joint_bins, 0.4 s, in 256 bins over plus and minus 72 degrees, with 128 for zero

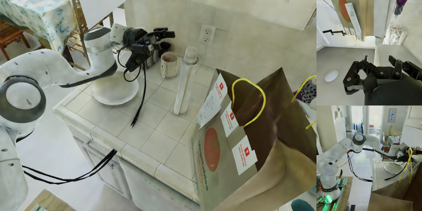R joints 57 66 -61 -68 -53 80 103, 667 13 332, -11 -93 36, 99 -12 -1, 80. Camera 115 -264 762, 54 30 -78, 49 -87 0

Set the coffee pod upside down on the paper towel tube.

128 128 129 128 127 127 128 233
